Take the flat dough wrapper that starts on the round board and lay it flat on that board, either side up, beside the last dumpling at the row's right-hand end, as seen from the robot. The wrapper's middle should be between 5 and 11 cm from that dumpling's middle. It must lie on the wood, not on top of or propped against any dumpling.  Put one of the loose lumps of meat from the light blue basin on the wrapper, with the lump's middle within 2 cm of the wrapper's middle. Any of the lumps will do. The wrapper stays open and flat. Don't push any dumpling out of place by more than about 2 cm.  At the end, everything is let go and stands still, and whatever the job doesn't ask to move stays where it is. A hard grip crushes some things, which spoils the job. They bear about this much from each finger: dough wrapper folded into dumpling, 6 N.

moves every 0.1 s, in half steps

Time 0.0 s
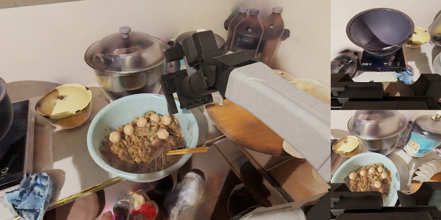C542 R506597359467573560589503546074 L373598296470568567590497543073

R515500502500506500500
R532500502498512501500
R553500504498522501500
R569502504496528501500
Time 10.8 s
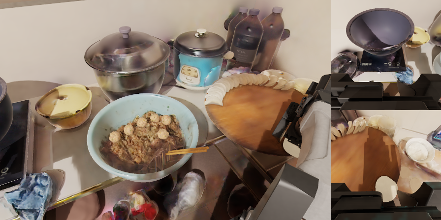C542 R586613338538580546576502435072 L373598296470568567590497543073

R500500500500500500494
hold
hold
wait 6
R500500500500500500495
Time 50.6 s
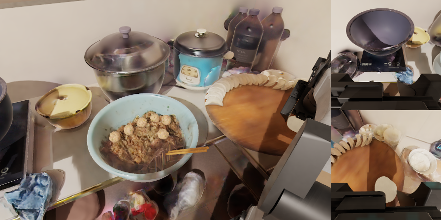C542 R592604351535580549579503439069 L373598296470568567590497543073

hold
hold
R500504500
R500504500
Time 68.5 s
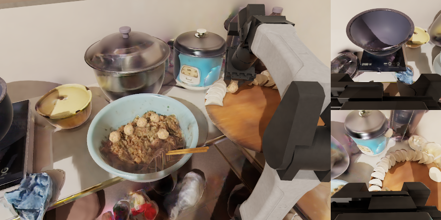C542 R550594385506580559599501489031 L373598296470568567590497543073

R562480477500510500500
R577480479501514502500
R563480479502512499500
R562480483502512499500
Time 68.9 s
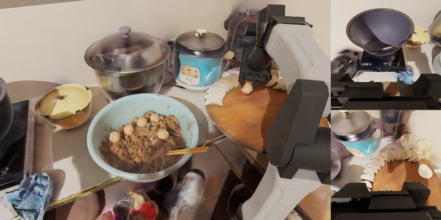C542 R561594384511580559598501480031 L373598296470568567590497543073

R563480487502512499500
R576480491502514501500
R564482493500512500500
R561490494498512501500
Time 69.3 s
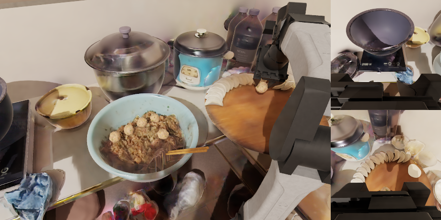C542 R573592383516579559596501472031 L373598296470568567590497543073

R561494494499512502500
R575494492499514502500
R563492489499512502500
R562490491498512501500
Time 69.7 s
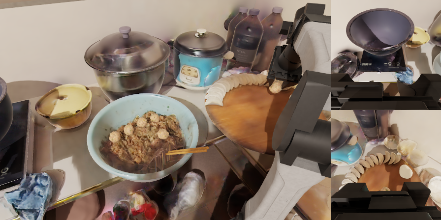C542 R585593384521579557593501464031 L373598296470568567590497543073

R561490494498512501500
R575490494499514502500
R559494490497512503500
R561496487497514503500
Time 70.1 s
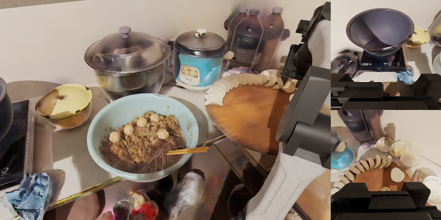C542 R596593384526579556590501456031 L373598296470568567590497543073

R560498492497512503500
R574496496497516503500
R558498492497514503500
R551510503497512503500
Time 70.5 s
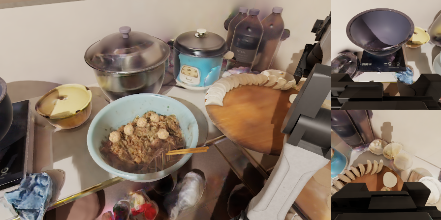C542 R607593386530579554586502450031 L373598296470568567590497543073

R544520517495510504500
R549522528497512503500
R544534525497512503500
R532540512497512503500
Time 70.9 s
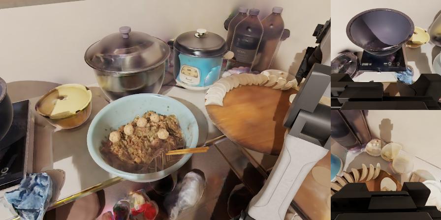C542 R613599392530580552585502448031 L373598296470568567590497543073

R524532512499512502500
R522516511502512499500
R521518509503510497500
R519516507505510496500
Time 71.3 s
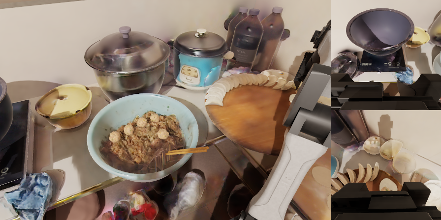C542 R614603393529582550585502447031 L373598296470568567590497543073

R516518506505510496500
R515514502505510496500
R515506502505508496500
R513500503507508496500
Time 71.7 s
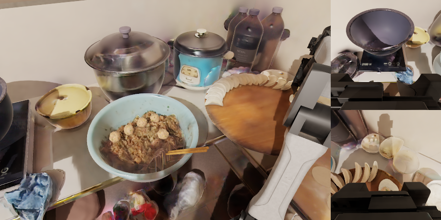C542 R615609394529582549585502447031 L373598296470568567590497543073

R513498501507508496500
R512500499505508496500
R510492497507508496500
R510490497505508496500
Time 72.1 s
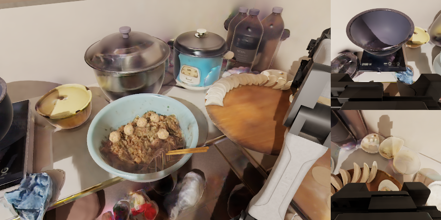C542 R615611394529582550585502447031 L373598296470568567590497543073

R509490495505508496500
R509490495503508497500
R509490495503508497500
R509490495503508497500
R509490495503508497500
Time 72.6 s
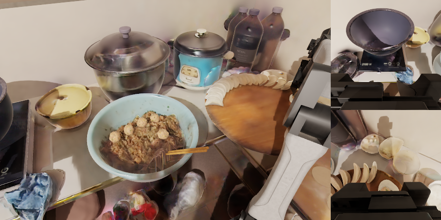C542 R616611394530581550584502446031 L373598296470568567590497543073

R509490495503506497500
R507490496
R505492495
R505492495
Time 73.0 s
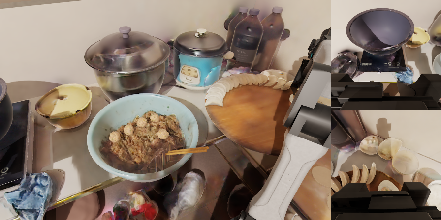C542 R616611394532580550583502444031 L373598296470568567590497543073

R503492495
R503492495
R499492496
R496492499
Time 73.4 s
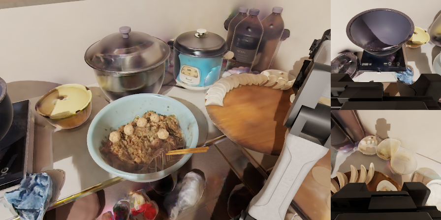C542 R617611394533580550582502443031 L373598296470568567590497543073

R494492500
R494492500
R494492500
R494494500
R494498502
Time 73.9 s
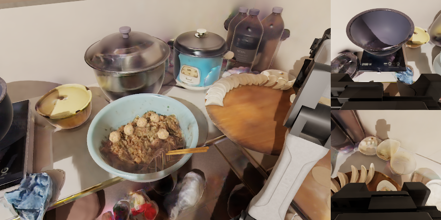C542 R617609394533580550582502443031 L373598296470568567590497543073

R494500502
R494502502
R494502502
R496502501
R496502501
R496502499498498501526
R496502501498498501526
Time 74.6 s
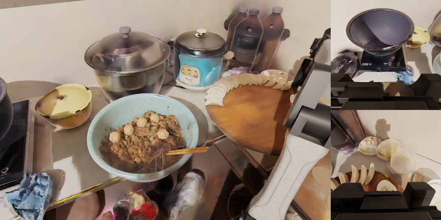C542 R617609393533580550582502443050 L373598296470568567590497543073

R498500501498500501516
hold
hold
hold
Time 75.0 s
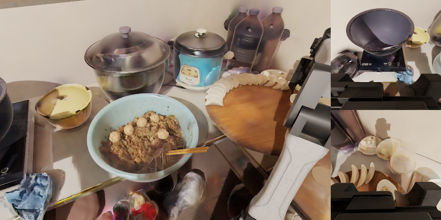C542 R617609393533580550582502443056 L373598296470568567590497543073

hold
R499494498
R496484495
R491470488
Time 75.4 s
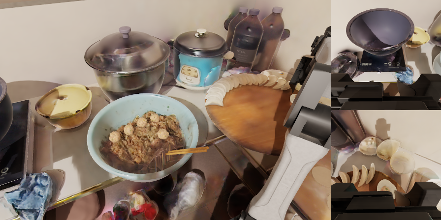C542 R617607393533580550582502443056 L373598296470568567590497543073

R486460481
R478452471
R471444462
R470440460
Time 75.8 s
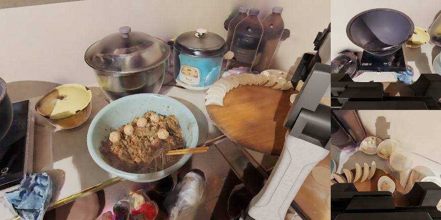C542 R615602389533581549582501443056 L373598296470568567590497543073

R472442464
R476454471
R479470477
R486484485
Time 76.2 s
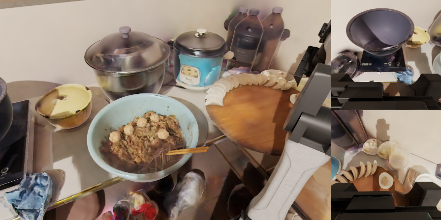C542 R612595385533580550582502443056 L373598296470568567590497543073

R490492492
R493492496
R493492498
R494490500
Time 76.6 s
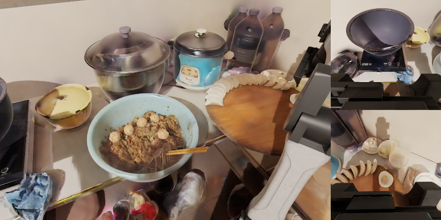C542 R611596385533581549582501443056 L373598296470568567590497543073

R494490500
R496490499
R496492499
R498496499
hold
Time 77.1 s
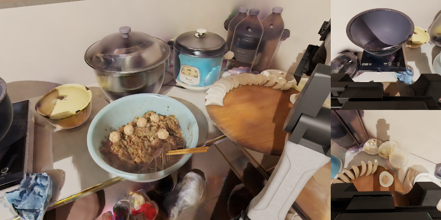C542 R611594384533580550582502443056 L373598296470568567590497543073

R500504500
R501506502
R501506502
R500506500
R502506499
R502506499
R502506499
R502506499
R502506499
R502506499
R502506499
R502506499
R502506499
R502506499
R502506499
R502506499
R500506500
R502506499
R502504499
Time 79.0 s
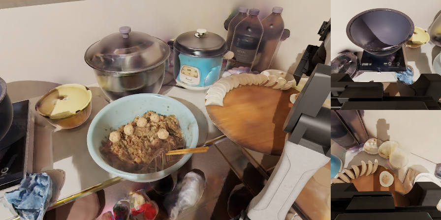C542 R610594384533580550582502443056 L373598296470568567590497543073

hold
hold
hold
hold
